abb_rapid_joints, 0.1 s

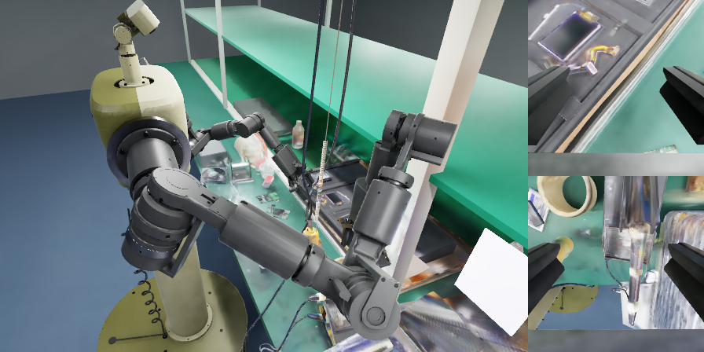R joints -30 52 70 -97 64 140 34, 394 -423 251, -2 0 -100, -3 -100 0, 78. L joints -112 -97 141 -96 -11 72 -4, 529 13 99, 42 -54 -73, -79 -62 0, 72. Camera 6 -803 828, 31 76 -56, 93 -38 0
T_ROB_R: MoveAbsJ [-29.6,51.9,70.1,-97.1,64.1,140.1,34.0], vmax, fine, tool0;
T_ROB_R: g_MoveTo 77.6;
T_ROB_L: MoveAbsJ [-112.4,-97.5,140.8,-95.6,-10.8,71.7,-3.7], vmax, fine, tool0;
T_ROB_L: g_MoveTo 71.5;

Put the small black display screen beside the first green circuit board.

T_ROB_L: MoveAbsJ [-130.6,-98.4,134.0,-66.2,-40.9,61.2,26.1], vmax, fine, tool0;
T_ROB_L: g_MoveTo 73.8;
